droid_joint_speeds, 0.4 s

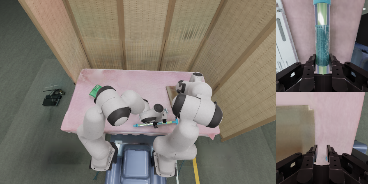R joints -6 7 -16 -135 -9 127 20, 402 -437 137, -29 -6 -96, -94 -17 30, 21. L joints -42 20 -14 -141 14 160 -34, 250 -154 29, 0 0 -100, -98 -18 0, 26. Camera -171 -36 1248, 52 4 -85, 8 -100 1

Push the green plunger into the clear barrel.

[0.00, 0.00, 0.00, 0.00, 0.00, 0.00, 0.00, 0.75, -0.01, 0.01, 0.01, 0.00, 0.01, 0.01, -0.01, 0.99]
